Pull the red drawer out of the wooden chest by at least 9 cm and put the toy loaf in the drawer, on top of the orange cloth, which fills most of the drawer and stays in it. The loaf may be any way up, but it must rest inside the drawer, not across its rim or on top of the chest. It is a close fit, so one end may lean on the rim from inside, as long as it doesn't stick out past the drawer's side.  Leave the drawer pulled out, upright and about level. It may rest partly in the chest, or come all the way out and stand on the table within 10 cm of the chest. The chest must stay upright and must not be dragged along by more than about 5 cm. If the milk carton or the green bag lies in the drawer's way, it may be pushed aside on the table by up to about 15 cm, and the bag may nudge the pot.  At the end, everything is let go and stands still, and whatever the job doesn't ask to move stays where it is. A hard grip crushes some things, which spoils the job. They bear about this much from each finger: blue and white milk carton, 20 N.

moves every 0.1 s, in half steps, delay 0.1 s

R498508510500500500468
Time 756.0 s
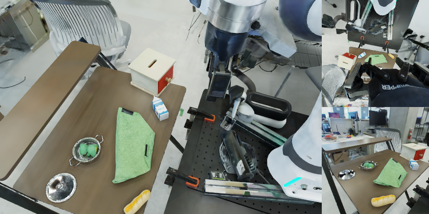C553 R529601340497600499487499401088e647524311

R498514521501502503468
R495536550502506505470
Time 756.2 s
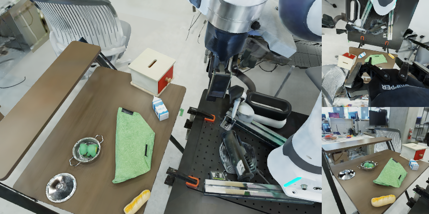C553 R529602340497600499487499401075e647524311

R494554579503508508481
R493576614504514510491
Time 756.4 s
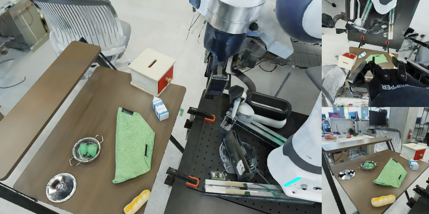C553 R528604344494600500485499401056e646523311

R491592634506516513500
R490600647508520516500
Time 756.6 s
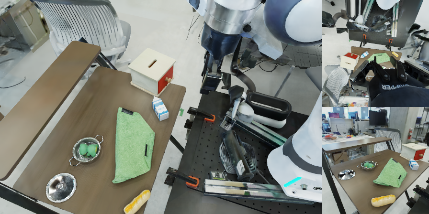C553 R527610353491600501480499402056e644522311

R491606650510520519500
R491606650510522519500
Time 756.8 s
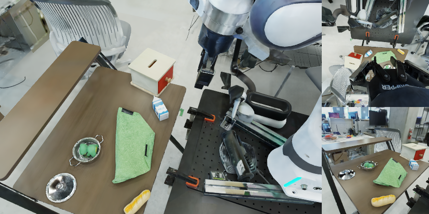C553 R526618363485599504474500403056e639519311

R493606650510524519500
R492606652511524520500
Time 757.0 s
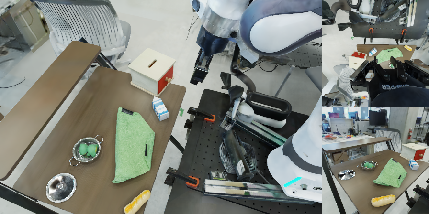C553 R525625374480598507467500405056e632516314

R492608654512524518500
R492612652510524517500
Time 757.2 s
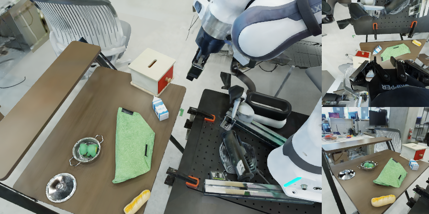C553 R524632384474596511461500408056e623513319

R491614652511524515500
R482620650510522513500
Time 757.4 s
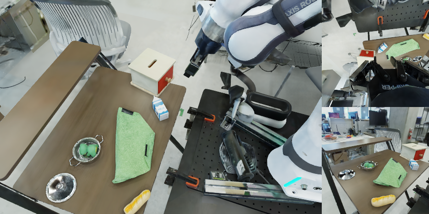C553 R524640394468594514454498411056e614511327

R475622652511520511500
R465618639514516508500e173560504
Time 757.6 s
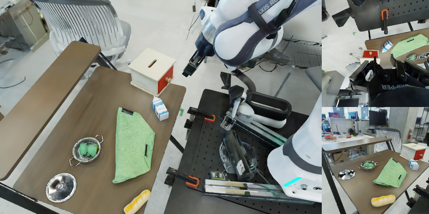C553 R524648400467593515450496413056e604510334

R457622638516514509500e160584477
R451614622518510509500e180592466
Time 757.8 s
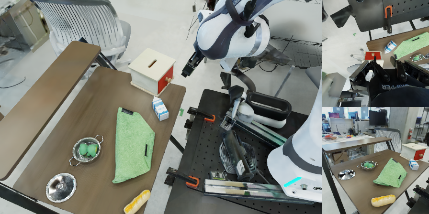C553 R525652405468594515447496415056e595511337

R442610606519506512500e201598461
R434590590521502513500e240594460
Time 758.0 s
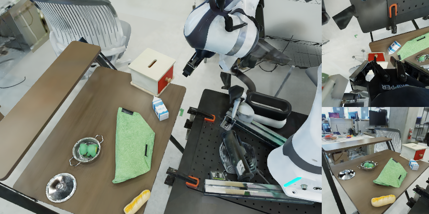C553 R527657408470594514445495417056e585513337

R427570579523500512500e282586462
R430550571523496512500e327576465
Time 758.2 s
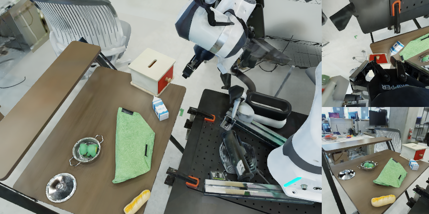C553 R525661411468593516443494418056e573516336

R441534560521494506500e373560473
R463520548514494502500
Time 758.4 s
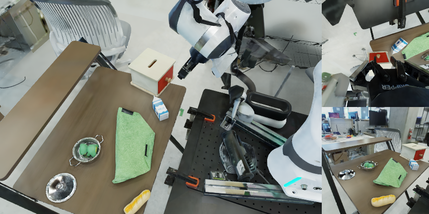C553 R520665414465591520444496417056e564520334

R479508535509496499500
R488498523506498502500
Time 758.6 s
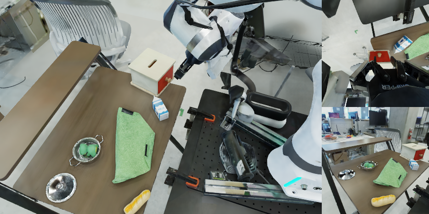C553 R519666416466592522444499417056e559523333

R491494518
R492492514
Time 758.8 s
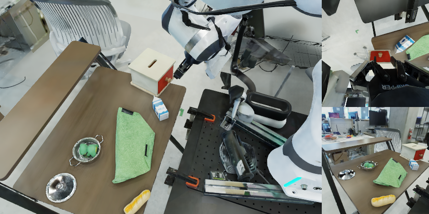C553 R518666417466591523444500417056e558523333

R494494510
R496496505
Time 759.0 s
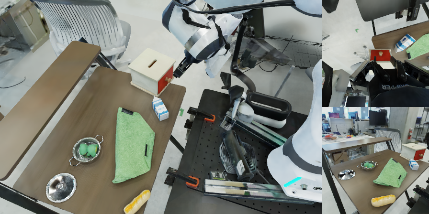C553 R518666418465591523445500417056e558523333

hold
hold
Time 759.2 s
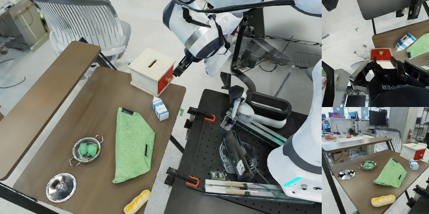C553 R518665419464590523445500417056e558523333

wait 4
R497510501
R495516502
